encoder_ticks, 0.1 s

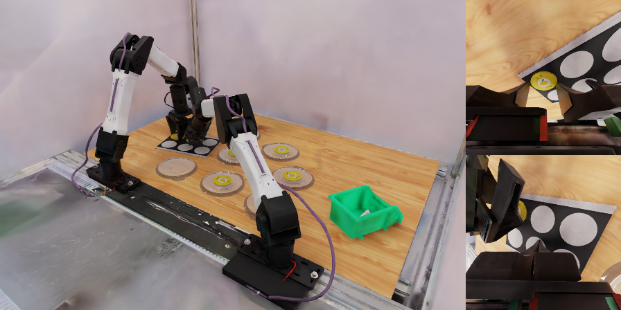R joints 57 155 135 -23 1 36, 339 269 20, 38 61 -70, 45 -78 -43, 0. L joints 9 118 81 -47 3 27, 364 367 16, 10 -4 -99, -32 -95 1, 63. Camera -532 -560 621, 71 51 -49, 59 -81 0
2701,3814,3580,1781,2055,2462,0,2145,3390,2970,1513,2084,2356,63

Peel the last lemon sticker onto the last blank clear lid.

2700,3834,3568,1777,2057,2460,0,2143,3415,2971,1514,2089,2353,50
